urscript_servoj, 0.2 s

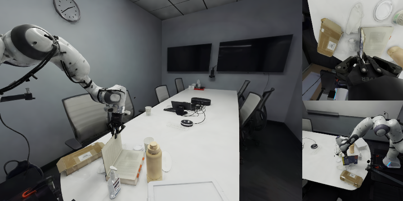R joints 21 38 -17 -104 14 124 155, 570 72 203, -27 1 -96, 35 -93 -11, 17. Camera 99 -537 662, 81 52 -28, 54 -84 -2
servoj([0.3712, 0.6590, -0.2896, -1.8117, 0.2400, 2.1628, 2.7025])
rq_move(205)

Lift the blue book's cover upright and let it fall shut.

servoj([0.4731, 0.6052, -0.3493, -1.9195, 0.2149, 2.2423, 2.7422])
rq_move(204)
